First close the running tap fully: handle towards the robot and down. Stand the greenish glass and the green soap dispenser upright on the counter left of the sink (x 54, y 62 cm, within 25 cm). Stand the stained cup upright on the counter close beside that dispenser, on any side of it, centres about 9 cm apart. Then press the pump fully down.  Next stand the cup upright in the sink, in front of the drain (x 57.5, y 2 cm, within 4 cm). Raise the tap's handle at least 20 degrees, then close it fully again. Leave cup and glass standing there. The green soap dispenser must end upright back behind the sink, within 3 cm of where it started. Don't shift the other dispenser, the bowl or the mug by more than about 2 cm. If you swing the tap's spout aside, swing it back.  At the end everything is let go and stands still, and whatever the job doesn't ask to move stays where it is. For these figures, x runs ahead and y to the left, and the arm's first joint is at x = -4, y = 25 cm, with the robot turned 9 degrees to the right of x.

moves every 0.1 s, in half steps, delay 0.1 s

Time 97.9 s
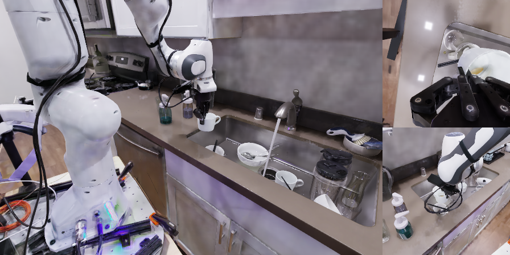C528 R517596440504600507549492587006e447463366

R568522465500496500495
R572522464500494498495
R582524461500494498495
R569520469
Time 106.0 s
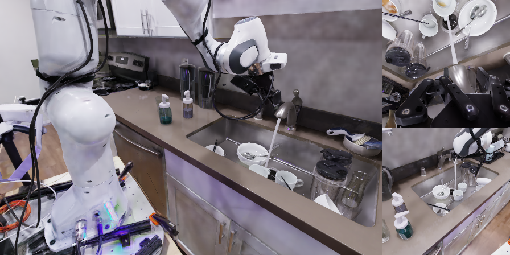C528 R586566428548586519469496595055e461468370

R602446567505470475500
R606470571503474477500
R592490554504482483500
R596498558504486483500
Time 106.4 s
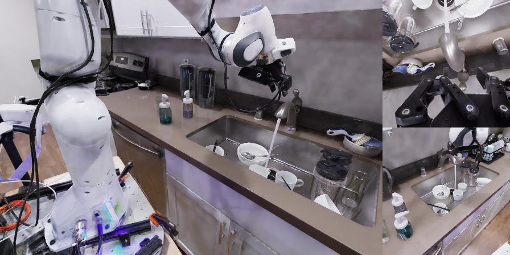C528 R595558436553580528455498589055e464469371

R601500561504486483500
R608496569506484483500
R592498556506486485500
R596510556506488485500
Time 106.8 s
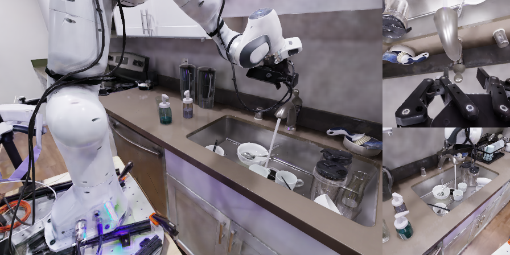C528 R604557444554577534449499586055e471474374

R598520556506490487500
R598526558506492487500
R592526553505492489500
R582532544505496491500
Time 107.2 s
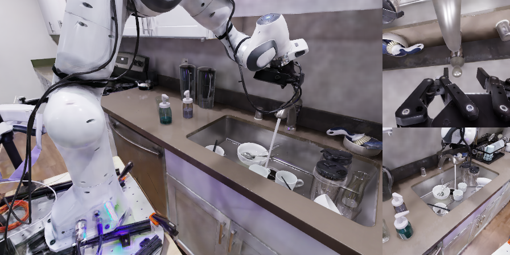C528 R613559450555575537444500583055e479480377

R571534535505498491500
R562532530505500493500
R554530525503500494500
R549524522503500494500
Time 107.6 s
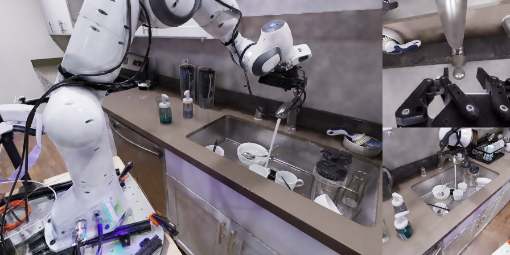C528 R618563453556574538444500583055e484486380

R545522520503500496500
R541520519503500496500
R539520517503500496500
R539522517
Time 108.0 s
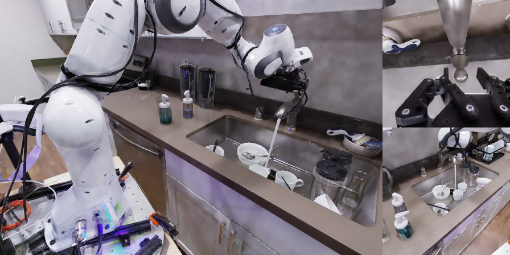C528 R621565455556574538444500583055e486489381

R534518516
R530516514
R526512511
R523510509
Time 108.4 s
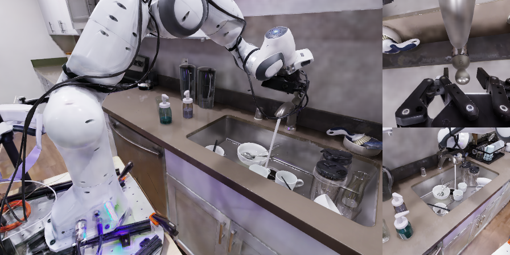C528 R622566456556573538444500583055e488491382

R521508509
R521508509
R519510508
R515508504
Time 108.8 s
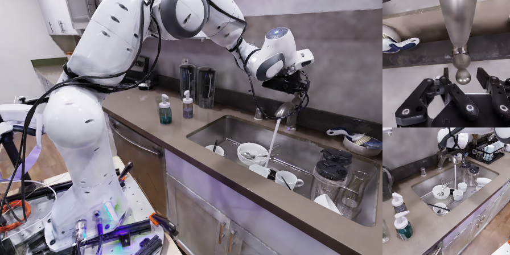C528 R624567457557573538444500583055e489492383

R510504503
R506498501
R502496500
R498496498
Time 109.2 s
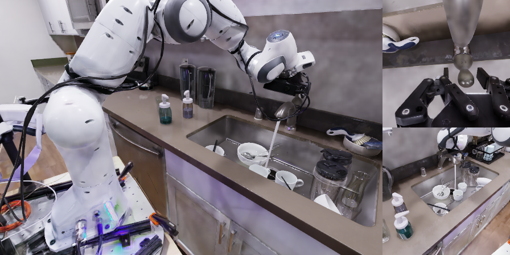C528 R626568457557572539444500583055e490494383

R496498499
R496498499
R496500499
R496500497
R496500497
R496500497
R496500497
R496500497
R496500497
R496500499
R496500499
R496500499
R496500499
R496500499
R496498499
R496498499
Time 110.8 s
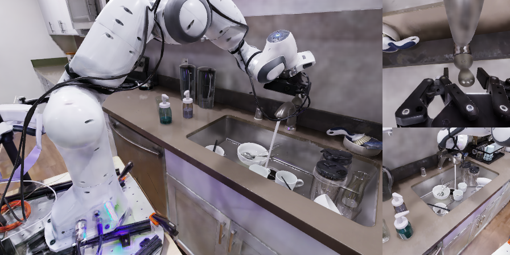C528 R626568457557572539444500583055e490494383

R498498498
hold
hold
hold
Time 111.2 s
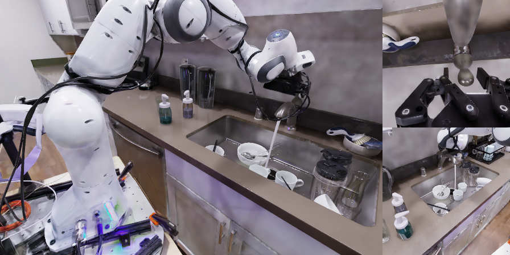C528 R625567457557572539444500583055e490494383

hold
R500500502500500500460
R500500502500500500460
R500500502500500500460
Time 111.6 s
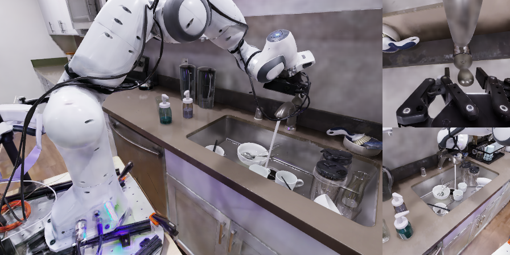C528 R625568457557572539444500583042e490494383

R500500500500500500460
R500500500500500500468
R504500497500500500473
R504500497500500500473
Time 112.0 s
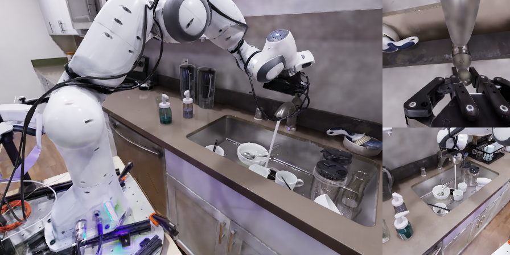C528 R625567457557572539444500583027e490494383

R504500497500500500473
R504500497
R504500497
R504500497
R504500497
R515490506
R526478517
R538468525
R549458536
R560454543
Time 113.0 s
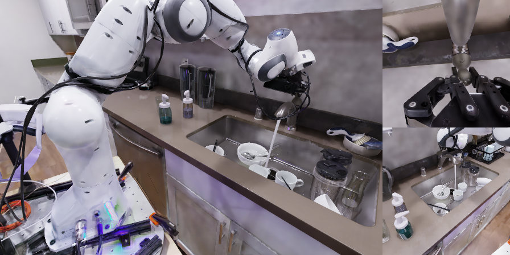C528 R626566458554574539443499582027e491495383

R565452546501502494490
R564456544501504492490
R555464537501504492490
R551468536503504490490
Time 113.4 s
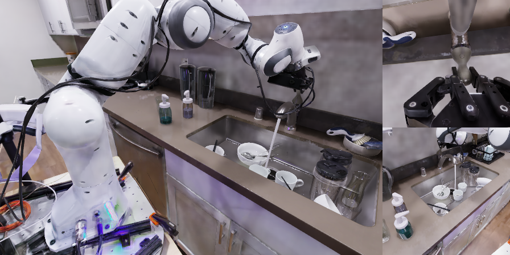C528 R630563461554574540442498581027e492498384

R549470532503504490490
R544474528501504490490
R544476527501506490490
R542476527503506490490
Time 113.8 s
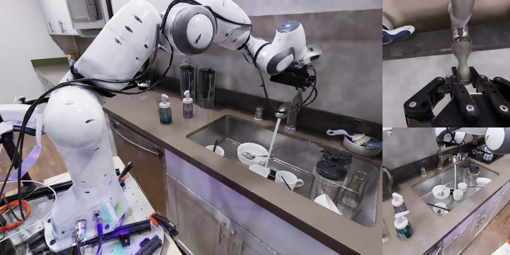C528 R632562463554573541442498581027e494502385

R544476527503506490490
R544476527502504488490
R539478523503504490490
R535480520501504490490
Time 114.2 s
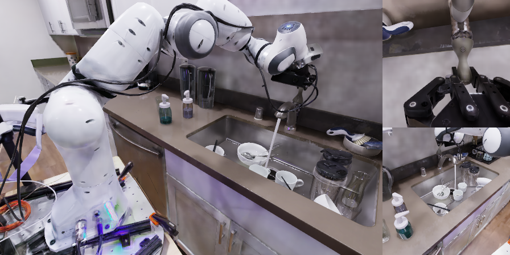C528 R635561465556572542442498581027e495504386

R530480516501504492490
R528482514501504492490
R526482513501506492490
R526482513501506492490
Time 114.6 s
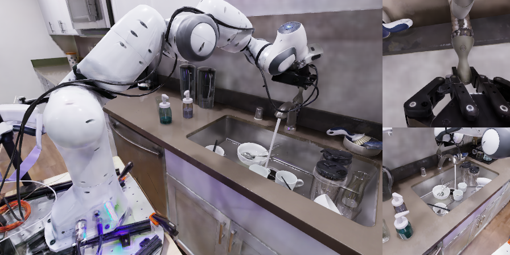C528 R635561465556572542442498581027e496505386

R526482511499506492490
R526482511499506492490
R514490500499506492490
R503496490499506492490
R491502481499506492490
R480510470499504492490
R467518460499504496490
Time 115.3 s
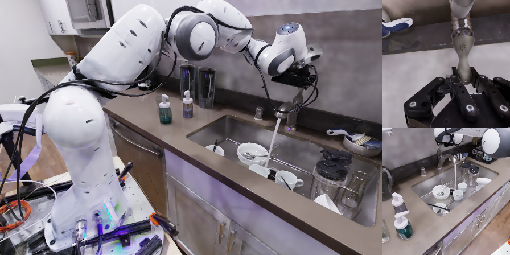C528 R635561465558569542443499582027e495504386

R458526453
R451536448
R446546445493500505490
R444554445491500507490
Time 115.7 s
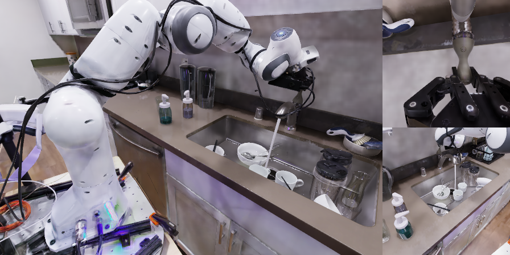C528 R632562462561566543444499583027e493499384

R447560447491500507490
R454556454491498507490
R458558455489498509490
R460560457487496510490
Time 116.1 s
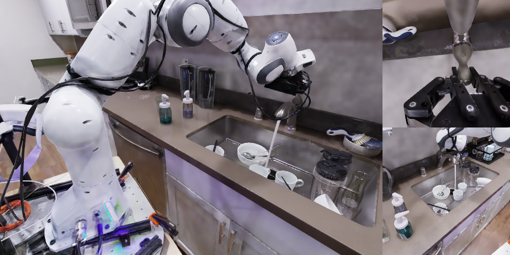C528 R628565459562566543445498583027e491495382

R465560460487496512490
R469554464487496510490
R471554465487498510490
R473554465487498510490
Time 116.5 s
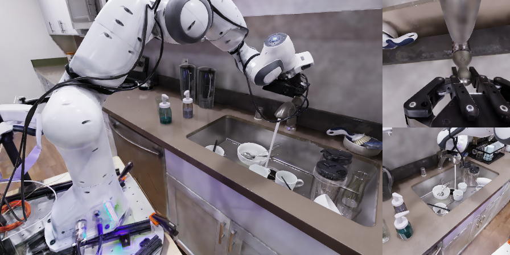C528 R625567457560568542444498583027e490494382

R473556463487498510490
R471558461487498510490
R468562460487498512490
R468562460487498512490
R468562460487498512490
R468562460487498512490
R468562460487498512490
R468562460487498512490
R468562460487498512490
R468562460487498512490
R468562460487498512490
R483530480487498512490
R498500498487498512490
R480478486487498512528
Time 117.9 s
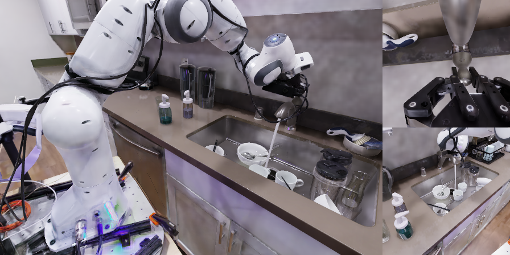C528 R625567457559569541444498583027e490493381

R464456474489498509528
R429428469491496505528
R397410469493494505520
R364412482493492507510
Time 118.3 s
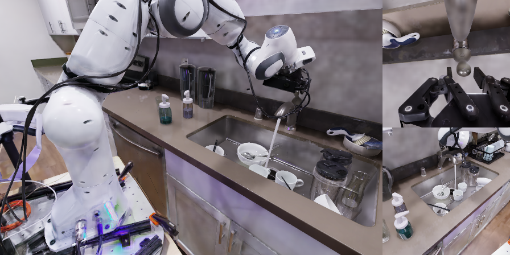C528 R621559455559570541443500582054e484487380

R344420492493488507500
R335428500493486507500
R333434502493486507500
R346446498495486507500
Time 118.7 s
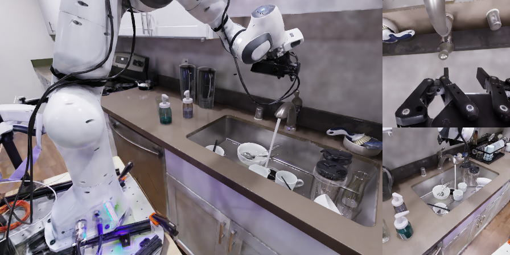C528 R602545456556571544438500579055e471474374

R362456496495486507500
R376464496495486507500
R413480495497490506500
R415484501497488504500
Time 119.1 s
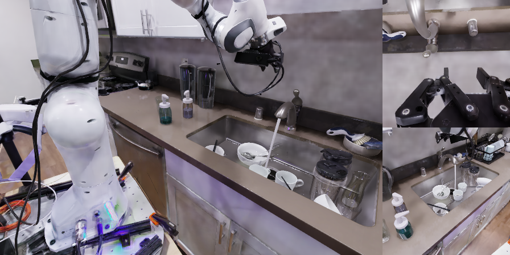C528 R585538457552572546433501574055e458466369

R410486506499486504500
R401484511499482504500
R419486511499486506500
R415488511499482504500
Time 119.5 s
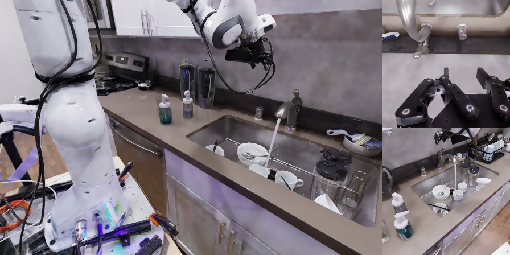C528 R574537458549572549428501569055e451464365

R409492512501478504500
R399496515501474504500
R419496513501480504500
R417500515501476504500
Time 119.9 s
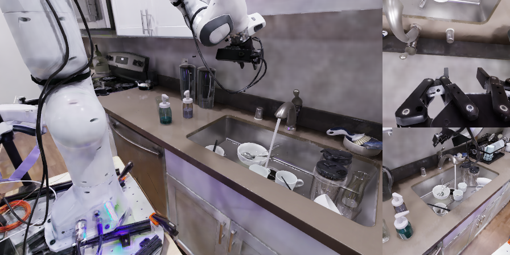C528 R563536460543572554421501561055e444462362

R413506515501472504500
R406512520501468504500
R400516521501464504500
R398518521501462504500
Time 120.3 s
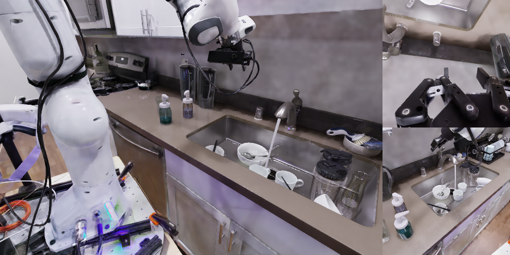C528 R550539462535573559413501549055e440461359

R406516518501464504500
R408516518503464504500
R406516520503464504500
R410514520503464504500
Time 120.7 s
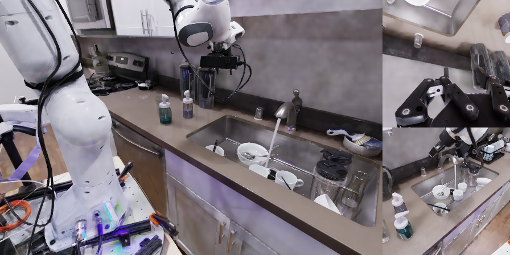C528 R537544465523573564405501532055e436460357

R408514522502464502500
R406514522504462501500
R410512522504464503500
R410512522504464503500
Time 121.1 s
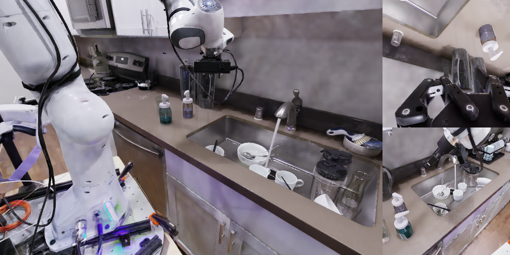C528 R523549468511573567401501514055e434460355

R408512522503464504500
R412512522503464504500
R410512524504464503500
R410512524504464503500
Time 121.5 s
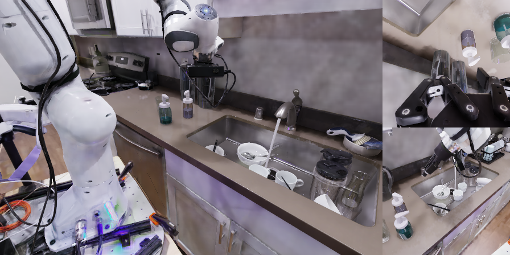C528 R510553470498573568400501496055e433460354

R414512523504466503500
R412512524503464504500
R410512524503464504500
R414510523504464503500
